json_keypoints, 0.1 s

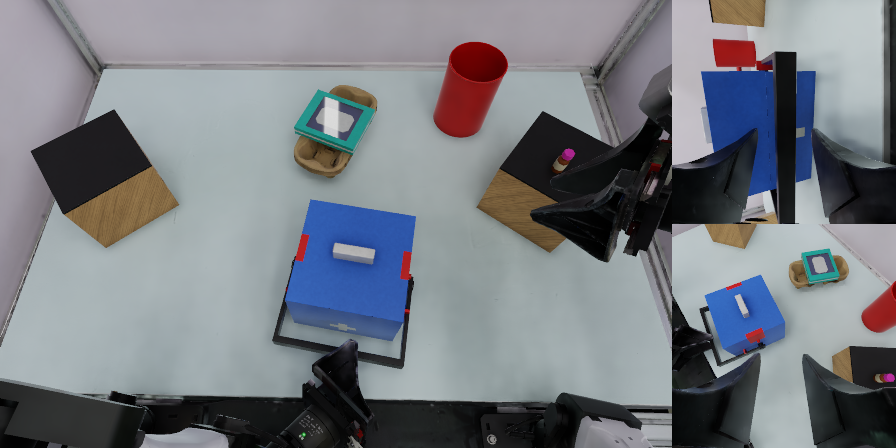R 223 -216 335, 53 76 -38, 82 -57 0, 45. L 98 -15 67, 67 -69 -29, -35 6 -94, 55. Camera 0 -2 707, 45 2 -89, 2 -100 -1
{"right": {"points": [159.4, -306.7, 380.0, 196.4, -196.9, 334.9, 249.8, -234.2, 335.0]}, "left": {"points": [17.5, 67.7, 101.6, 84.5, -12.5, 31.7, 110.7, -16.8, 102.3]}}

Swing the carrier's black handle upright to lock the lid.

{"right": {"points": [159.5, -306.8, 379.6, 196.4, -196.8, 334.6, 250.0, -234.2, 334.8]}, "left": {"points": [17.5, 67.6, 101.7, 85.6, -12.8, 34.6, 109.6, -16.7, 99.6]}}
